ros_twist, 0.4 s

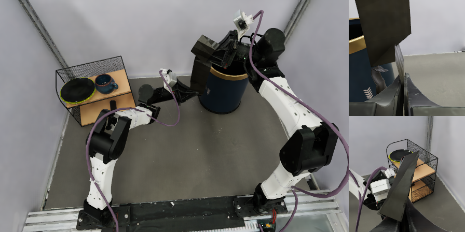R 413 -94 438, 23 97 13, 97 -22 -6, 3. L 401 -83 261, -2 -96 27, -100 -1 -8, 3. Camera -98 39 858, 55 -4 -84, -7 -100 0

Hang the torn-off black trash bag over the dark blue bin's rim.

right_twist: {linear: {x: -0.001, y: -0.001, z: -0.001}, angular: {x: 0.00, y: 0.01, z: -0.01}}
right_gripper: {position: 0.000}
left_twist: {linear: {x: 0.001, y: 0.000, z: -0.026}, angular: {x: 0.00, y: 0.00, z: -0.01}}
left_gripper: {position: 0.000}
